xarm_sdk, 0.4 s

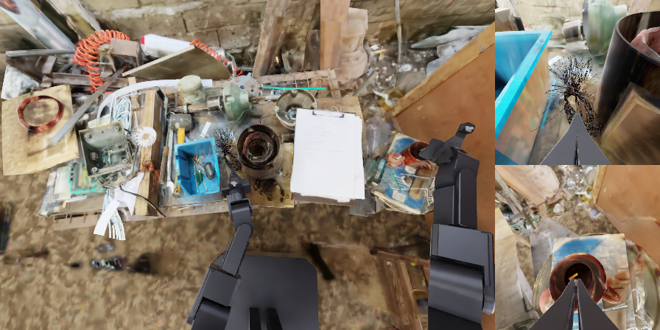R 652 -518 154, 55 -26 -79, -43 -90 0, 3. L 561 162 71, 92 24 -32, 25 -97 -1, 0. Camera 374 99 885, 25 1 -97, 4 -100 0
right.set_servo_cartesian([652.3, -518.0, 154.2, 179.8, -37.5, -25.5])
right.set_gripper_position(24)
left.set_servo_cartesian([561.4, 162.2, 71.3, -178.9, -71.5, 13.4])
left.set_gripper_position(0)

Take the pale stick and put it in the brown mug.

right.set_servo_cartesian([655.2, -523.2, 108.8, 180.0, -36.0, -26.2])
right.set_gripper_position(0)
left.set_servo_cartesian([586.0, 170.3, 42.4, -179.4, -69.9, 16.8])
